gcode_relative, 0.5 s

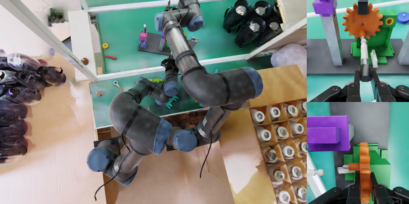R 683 -335 152, 0 -1 -100, 95 -32 1, 15. L 530 -284 112, 81 -27 -52, -31 -95 1, 19. Camera 140 -14 994, 13 -11 -99, -18 -98 8

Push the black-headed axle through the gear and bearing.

T1 G91 G1 X0.0 Y0.0 Z0.0 A0.0 B0.0 C0.0 S0.3
T2 G91 G1 X45.8 Y-17.0 Z4.0 A0.6 B0.0 C0.5 S0.0
